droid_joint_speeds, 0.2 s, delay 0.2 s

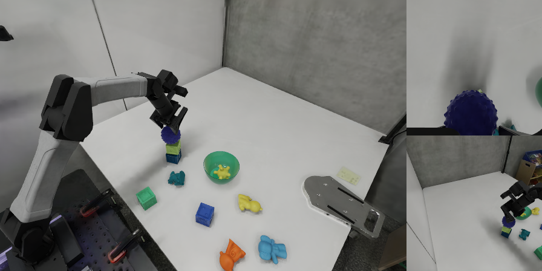R joints 13 136 118 -46 0 0, 513 115 186, 41 9 -91, 22 -98 0, 74. Camera 168 -418 741, 52 50 -69, 70 -71 1

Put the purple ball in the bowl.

[0.00, 0.01, 0.01, -0.01, 0.00, 0.00, 0.01]
